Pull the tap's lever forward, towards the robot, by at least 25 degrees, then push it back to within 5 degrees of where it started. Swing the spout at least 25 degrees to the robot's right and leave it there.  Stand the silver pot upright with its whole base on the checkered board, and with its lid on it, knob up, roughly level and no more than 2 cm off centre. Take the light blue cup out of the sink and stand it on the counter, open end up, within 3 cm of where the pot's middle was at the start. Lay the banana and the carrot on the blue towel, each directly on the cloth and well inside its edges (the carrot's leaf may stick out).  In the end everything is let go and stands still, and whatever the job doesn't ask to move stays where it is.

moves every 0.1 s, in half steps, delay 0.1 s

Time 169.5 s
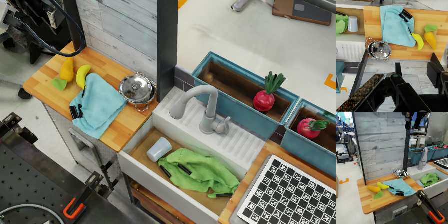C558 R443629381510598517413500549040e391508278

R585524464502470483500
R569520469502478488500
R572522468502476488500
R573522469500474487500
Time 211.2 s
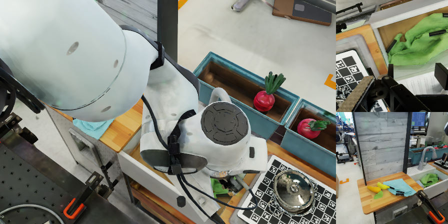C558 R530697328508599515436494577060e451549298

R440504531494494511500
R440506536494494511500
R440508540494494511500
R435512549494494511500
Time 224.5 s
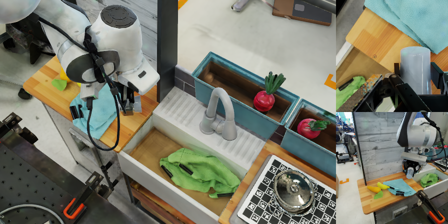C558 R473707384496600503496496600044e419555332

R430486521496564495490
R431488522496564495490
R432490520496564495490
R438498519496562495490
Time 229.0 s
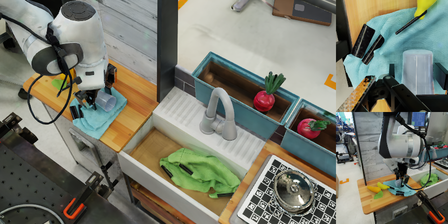C558 R452715393497600501561501579057e402561341

R509482505543494534500
R506482506544494533500
R500484504544492533500
R491488504543492534500
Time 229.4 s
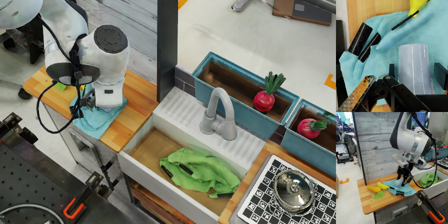C558 R454715393476595522560496580057e424559331

R490492506543492534500
R494496508543492534500
R495504509543494534500
R495510509541494533500
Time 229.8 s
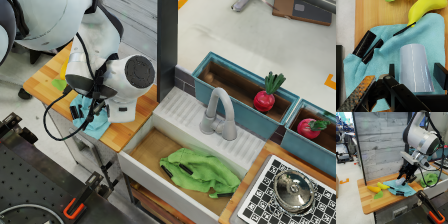C558 R453712393458582539559492580057e439561321

R497514510541496533500
R497516510538496530500
R498516512536498526500
R498516512525498516500
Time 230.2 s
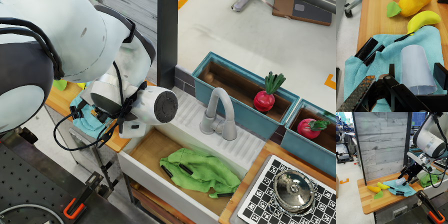C558 R453711393444564552559488580057e449567314

R497514514516500509500
R495512513508500502500
R493510512
R493508510
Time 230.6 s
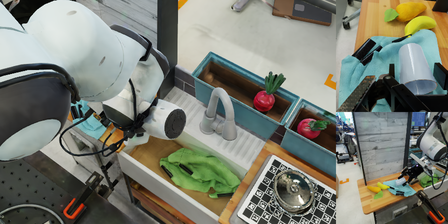C558 R454712393440557556560486579057e453573311

R494510503
R495512502
R497512501
R500508500
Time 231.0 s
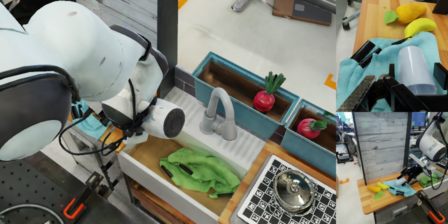C558 R453712394440556557560485579057e453573311

R502504501
hold
hold
hold
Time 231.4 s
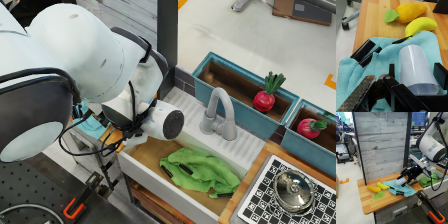C558 R453713394440556557560484579057e453574311

hold
hold
hold
hold
hold
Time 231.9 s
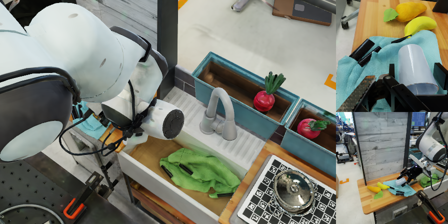C558 R453713394440556557560484579057e453574311

hold
R499498497500500500460
R499498497500500500460
R499498497500500500460
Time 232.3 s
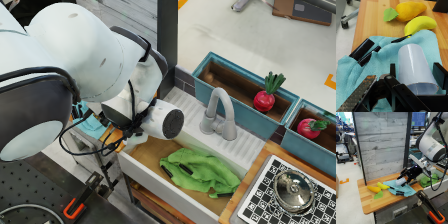C558 R453713394440557557560484579051e453574311

R499498497500500500460
R499498497500500500460
R499498497500500500460
hold
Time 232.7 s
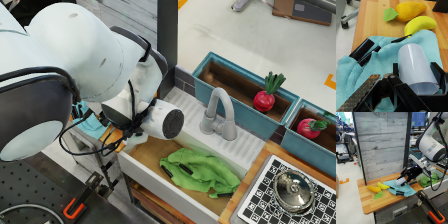C558 R453713394440557557560484579048e453574311

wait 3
R500482500496496491490
R502464501493492480490
R507452504488486467490
R508440506486480458490
R511448506483476452490
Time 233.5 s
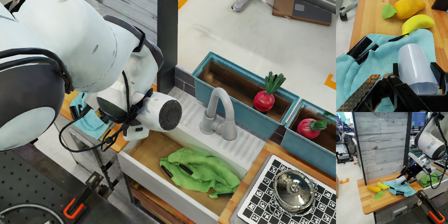C558 R455710395445563554557480580048e450569313

R514462499481474451490
R520478493479476450490
R526490489479476450490
R530496491479478450490
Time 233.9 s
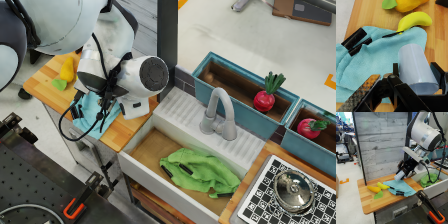C558 R457705397458579544541474587048e441558318

R531496494480478453490
R531496496480480453490
R532494499480480453490
R533494502481482451490
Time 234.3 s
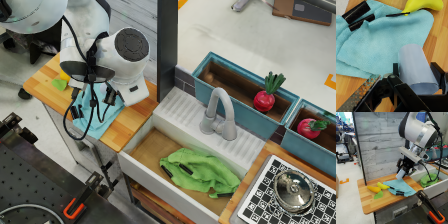C558 R462705397476591533525473593048e433554324

R532494504481482451490
R531494505481482451490
R533496506483480452490
R534498509483480452490
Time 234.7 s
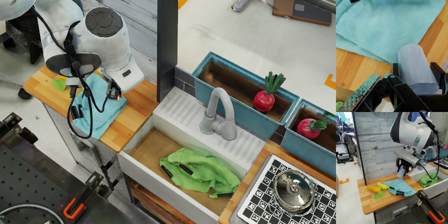C558 R467704397495597525511476596048e424553329

R535504510483480452490
R539514512481480451490
R543524514482480449490
R547534518482480449490
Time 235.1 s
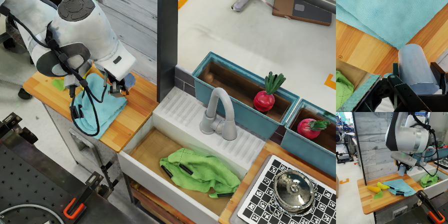C558 R472702398516597517496483598047e411555336

R549542522484480450490
R543540525489484462490
R539542528490486467490
R536540531494488474490
